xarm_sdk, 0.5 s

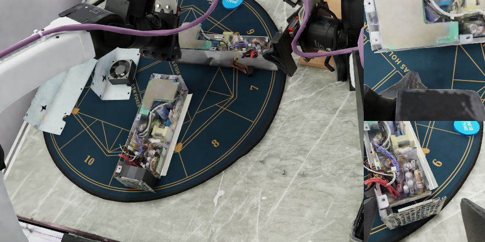R 518 -99 69, 44 88 -20, 90 -43 5, 87. L 474 104 88, 59 -12 -80, -21 -98 -1, 0. Camera 5 -206 701, 42 36 -83, 19 -93 -31
right.set_servo_cartesian([517.7, -99.0, 69.3, 165.8, -78.3, 78.1])
right.set_gripper_position(845)
left.set_servo_cartesian([474.5, 103.9, 87.8, -179.5, -37.3, -12.4])
left.set_gripper_position(0)

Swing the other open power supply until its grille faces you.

right.set_servo_cartesian([516.9, -85.7, 34.9, 184.1, -76.6, 73.7])
right.set_gripper_position(849)
left.set_servo_cartesian([488.3, 103.6, 52.2, -179.7, -37.1, -12.4])
